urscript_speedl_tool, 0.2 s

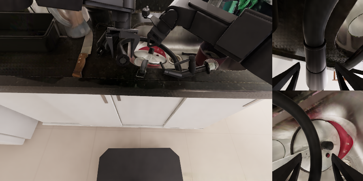R 77 380 489, -36 91 22, 52 0 85, 55. L -53 333 354, -7 85 -52, 97 17 15, 69. Base. Camera 546, 0 86 50, 100 0 0

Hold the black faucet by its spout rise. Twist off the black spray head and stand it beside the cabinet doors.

speedl(in_tool([-0.004, -0.002, 0.005, 0.00, 0.00, 0.00]), a=5) # right
rq_move(116) # right
speedl(in_tool([0.001, -0.001, -0.006, 0.00, 0.01, 0.00]), a=5) # left
rq_move(81) # left
set_base([0.000, 0.000, 0.00])
